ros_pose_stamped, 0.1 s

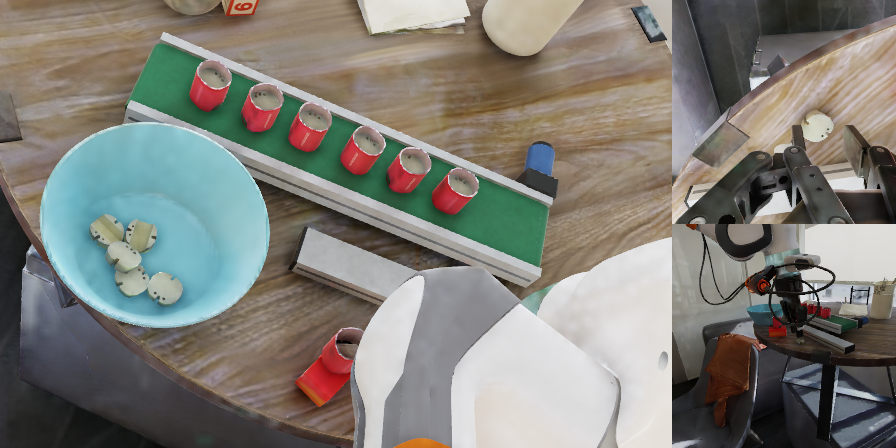R 470 -356 41, 14 -7 -99, 55 83 2, 36. Camera 298 0 711, 40 -34 -85, -14 -94 31
pose: {position: {x: 0.4700, y: -0.3564, z: 0.0410}, orientation: {x: 0.287, y: 0.955, z: -0.012, w: 0.077}}
gripper: {position: 0.0360}

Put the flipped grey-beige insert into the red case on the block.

pose: {position: {x: 0.4721, y: -0.3571, z: 0.0411}, orientation: {x: 0.291, y: 0.954, z: -0.025, w: 0.073}}
gripper: {position: 0.0353}
